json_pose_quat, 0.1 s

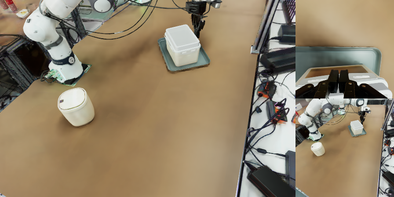R 655 407 117, 3 -14 -99, 60 -79 13, 1. Camera 879 -584 743, -35 56 -75, 90 41 -12
{"arm": {"position": [0.655, 0.407, 0.117], "rotation": [0.071, 0.947, 0.314, -0.007], "gripper": 0.001}}

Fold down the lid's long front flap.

{"arm": {"position": [0.654, 0.406, 0.105], "rotation": [0.081, 0.946, 0.314, -0.018]}}
